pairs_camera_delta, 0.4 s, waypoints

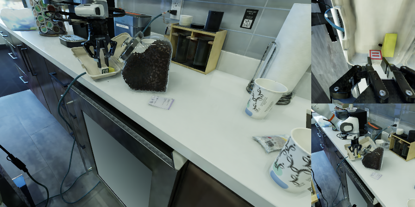R -219 -164 632, -1 89 45, 76 -29 59, 29. Camera 303, 8 -82 -57

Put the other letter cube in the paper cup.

position x=+40 y=-89 z=-24 rotation rx=+4.6 ry=-6.5 rz=-6.6 grip=-28
